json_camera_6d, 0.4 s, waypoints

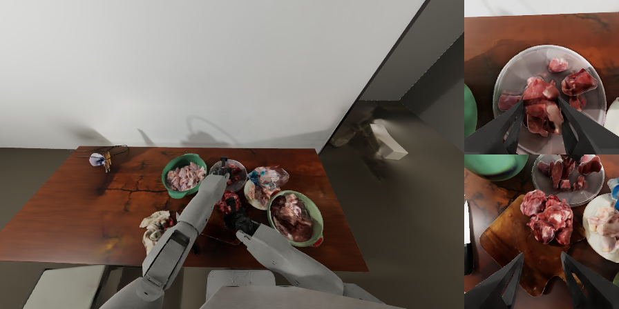R 0 318 777, -25 12 96, 91 -31 28, 66. L -51 118 1002, 5 4 100, 100 5 -5, 52. Base. Camera 922, -1 -63 -77
{"right": {"position": [0.000, 0.318, 0.777], "rotation": [-0.330, -0.943, 0.033, 0.910, -0.309, 0.277], "gripper": 0.066}, "left": {"position": [-0.051, 0.118, 1.002], "rotation": [0.050, -0.998, 0.035, 0.998, 0.048, -0.049], "gripper": 0.052}, "base": [0.000, 0.000, 0.000]}

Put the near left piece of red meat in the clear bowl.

{"right": {"position": [-0.001, 0.318, 0.777], "rotation": [-0.330, -0.944, 0.032, 0.910, -0.309, 0.277], "gripper": 0.065}, "left": {"position": [-0.051, 0.117, 1.001], "rotation": [0.050, -0.998, 0.032, 0.998, 0.048, -0.050], "gripper": 0.067}, "base": [0.000, 0.000, 0.000]}
